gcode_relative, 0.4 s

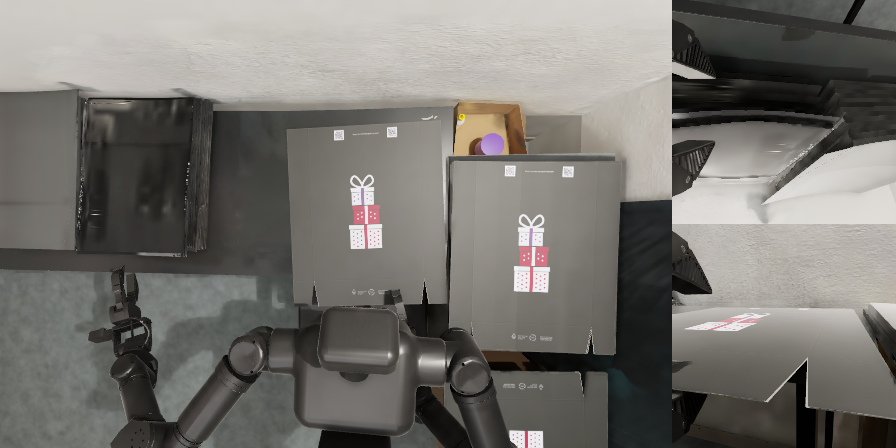R 66 -117 27, 94 26 -23, -22 -7 -97, 79. L 116 752 114, 80 33 -50, 52 1 85, 59. Camera 313 -19 1311, -3 8 -100, 2 -100 -8

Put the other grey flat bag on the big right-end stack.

T1 G91 G1 X-0.8 Y0.4 Z-0.6 A0.1 B0.0 C0.1 S3.3
T2 G91 G1 X0.0 Y0.0 Z0.0 A0.0 B0.0 C0.0 S60.0
